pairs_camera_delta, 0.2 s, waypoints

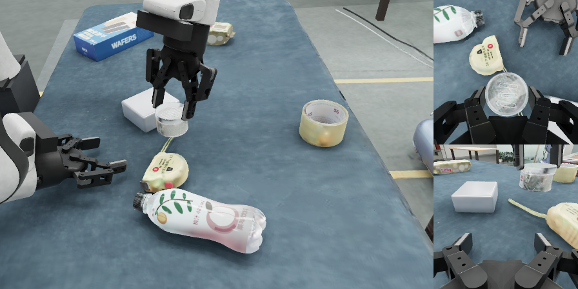R -203 17 725, 65 -14 74, 71 46 -54, 85. L -81 -69 702, -22 90 37, -84 -37 40, 57. Camera 506, 0 -76 -65

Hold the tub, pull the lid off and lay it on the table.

R: rotation rx=-0.1 ry=-0.1 rz=+0.0 grip=+1 | L: position x=-71 y=+2 z=+6 rotation rx=+1.2 ry=+9.8 rz=+5.9 grip=-40
